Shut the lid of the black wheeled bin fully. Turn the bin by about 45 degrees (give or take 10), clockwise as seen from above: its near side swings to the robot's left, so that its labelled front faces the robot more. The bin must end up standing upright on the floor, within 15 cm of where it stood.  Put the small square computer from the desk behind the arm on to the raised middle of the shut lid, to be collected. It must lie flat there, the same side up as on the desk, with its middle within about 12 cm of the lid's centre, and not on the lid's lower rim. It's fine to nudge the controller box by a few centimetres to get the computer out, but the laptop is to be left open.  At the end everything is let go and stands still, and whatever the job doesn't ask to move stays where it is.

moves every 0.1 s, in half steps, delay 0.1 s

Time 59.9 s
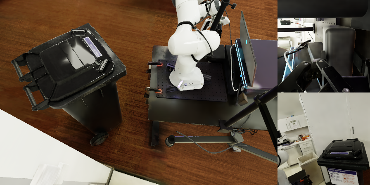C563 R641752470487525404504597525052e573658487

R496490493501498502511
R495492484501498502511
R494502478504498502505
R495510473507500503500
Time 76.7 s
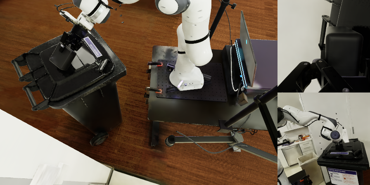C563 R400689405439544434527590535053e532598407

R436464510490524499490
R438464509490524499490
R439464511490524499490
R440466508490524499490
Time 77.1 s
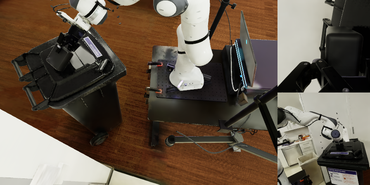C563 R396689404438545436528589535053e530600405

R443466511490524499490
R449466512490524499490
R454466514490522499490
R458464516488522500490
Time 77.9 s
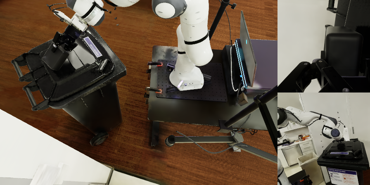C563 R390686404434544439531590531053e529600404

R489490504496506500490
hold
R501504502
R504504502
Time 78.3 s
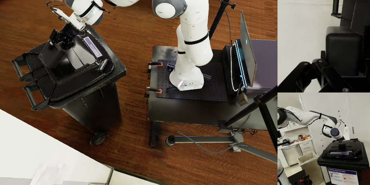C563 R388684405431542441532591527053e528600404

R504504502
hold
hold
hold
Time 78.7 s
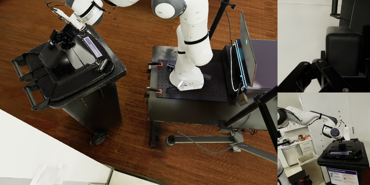C563 R388684405431542441532591527053e528601404

hold
R503498498
R503504498
R503510498
R503512498
R502518499
R503520501
R503518501
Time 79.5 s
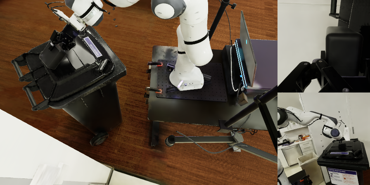C563 R388686405431543441533591527053e528601404

R503520501
R503518498
R503516498
R503516498
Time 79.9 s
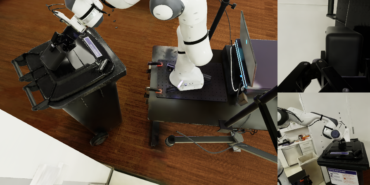C563 R388689405431543442533590528053e526602404

R503518498
R504514500
R506516499
R500500500500500500490
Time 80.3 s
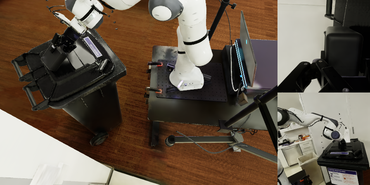C563 R387690405431543442533590528053e525602404

hold
hold
hold
R500506500500500500514
R500512500500500500505
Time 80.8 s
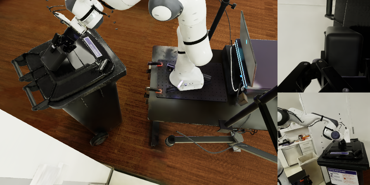C563 R387690405431543442533590527053e525602404

R500518500500500500510
R503526501
R503532501502498499505
R504538500
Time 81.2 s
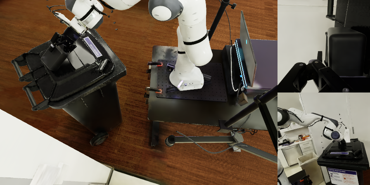C563 R387690405430542442532591526063e525602404

R514538508
R523536514
R531536521
R540532527
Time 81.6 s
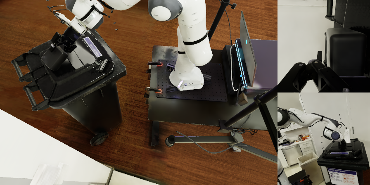C563 R387691406430542442532591526064e525603404

R546530530
R554528531
R566514535502498496524
R577498538502496496524
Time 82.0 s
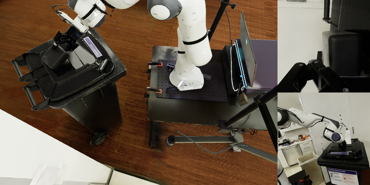C563 R389692410429541443532591526065e526602405

R590476544502496496521
R600458549501494497511
R605446551
R612452549499496494500
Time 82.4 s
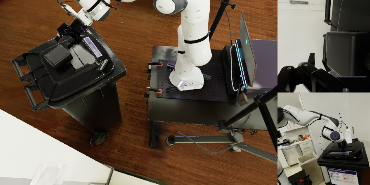C563 R396685418429541443530591527087e532599408

R592484529499496491500
R571514506498496489500
R551538488500496488500
R538552482500496488500
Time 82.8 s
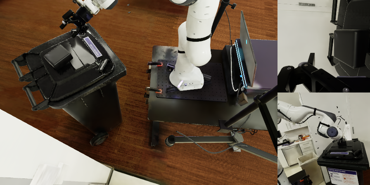C563 R404674425427538443528592527087e543594412

R531556486502496487500
R528552485502496487500
R523542488501496490500
R513526494500498493500
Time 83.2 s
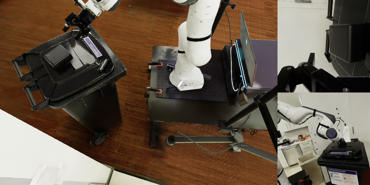C563 R407677424429540442530592527087e544594412

R505512501
R499504505
R497500507
R496500505
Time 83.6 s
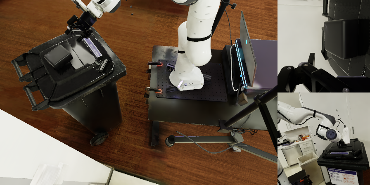C563 R409681422431542441533591527087e544594412

R497500502
R496500500
R496500500
R496500500
R496500500
R497500502
R497500502
R497500502
R497500502
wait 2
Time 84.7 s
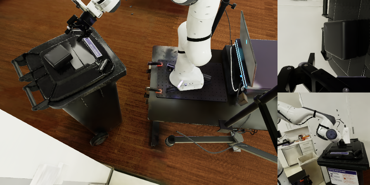C563 R408681423431543442533590527087e544594412

hold
hold
hold
hold
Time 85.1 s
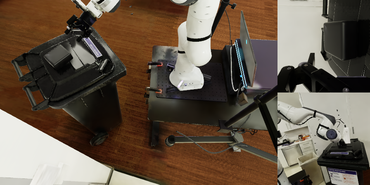C563 R408681423431543442533590527087e543594412

hold
hold
hold
hold
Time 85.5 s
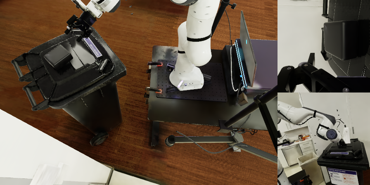C563 R408681423431543442533590527087e543594412

hold
hold
hold
hold
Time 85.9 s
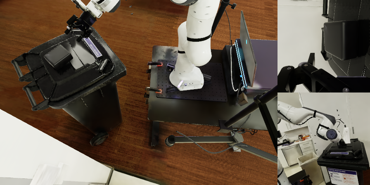C563 R408681423431543442533590527087e543594412

done
